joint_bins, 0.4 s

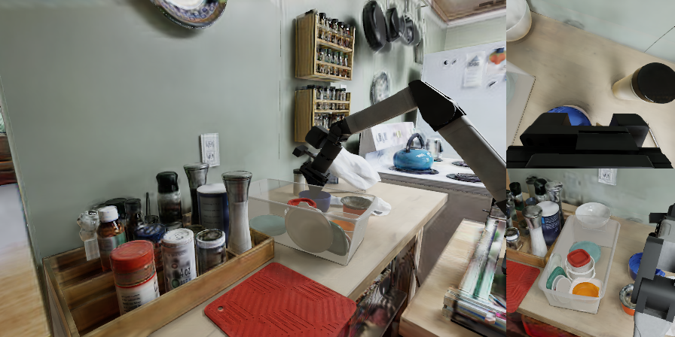R joints 4 129 104 -36 -9 -16, 514 50 33, 47 20 -86, 38 -92 0, 25. Camera 23 757 312, 74 -64 -21, -65 -76 -2

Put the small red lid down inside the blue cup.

128 128 127 129 128 128 86
